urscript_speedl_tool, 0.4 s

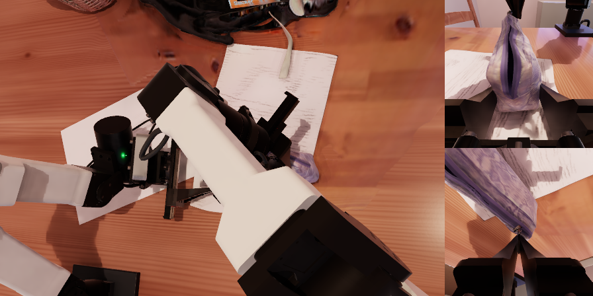R -183 638 101, 23 96 -17, 66 -3 75, 2. L -323 712 109, 96 26 -8, -8 -1 -100, 53. Camera 744, -40 90 19, 92 40 0

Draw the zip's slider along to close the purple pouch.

speedl(in_tool([0.017, -0.017, -0.007, 0.02, -0.01, 0.11]), a=5) # right
rq_move(255) # right
speedl(in_tool([-0.002, 0.000, 0.000, 0.00, 0.00, -0.01]), a=5) # left
rq_move(220) # left
